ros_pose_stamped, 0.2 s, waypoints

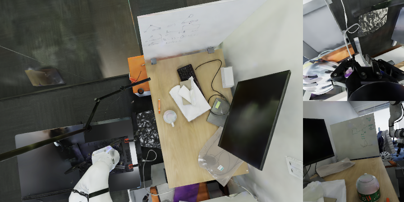R 209 -472 -37, 38 12 -92, 27 93 24, 48. Camera 401 348 1142, 0 4 -100, 99 -17 -1
pose: {position: {x: 0.2092, y: -0.4720, z: -0.0368}, orientation: {x: 0.160, y: 0.966, z: 0.094, w: 0.180}}
gripper: {position: 0.0483}

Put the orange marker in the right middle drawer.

pose: {position: {x: 0.2615, y: -0.3953, z: 0.0164}, orientation: {x: 0.078, y: 0.979, z: 0.145, w: 0.122}}
gripper: {position: 0.0478}
